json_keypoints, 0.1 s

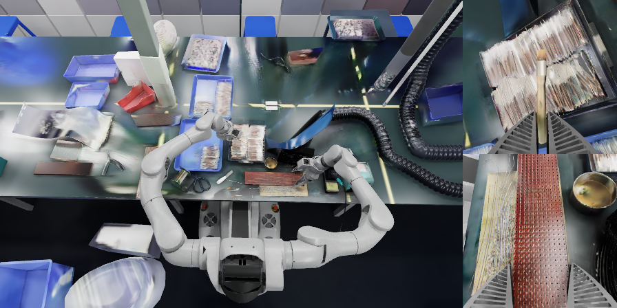R 450 -300 26, 1 43 -90, 100 -3 0, 76. L 665 40 114, 29 -26 -92, -84 40 -38, 12. Camera -110 17 1393, 46 2 -89, 1 -100 -2
{"right": {"points": [448.6, -351.2, 134.7, 401.8, -299.0, 26.2, 497.8, -301.4, 26.1]}, "left": {"points": [629.8, 70.9, 224.1, 651.5, 45.9, 107.6, 678.5, 33.1, 119.9]}}

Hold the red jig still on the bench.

{"right": {"points": [448.6, -351.3, 134.9, 403.7, -299.1, 26.3, 495.9, -301.5, 26.2]}, "left": {"points": [637.9, 101.0, 221.4, 661.9, 75.4, 105.8, 687.0, 67.4, 116.3]}}
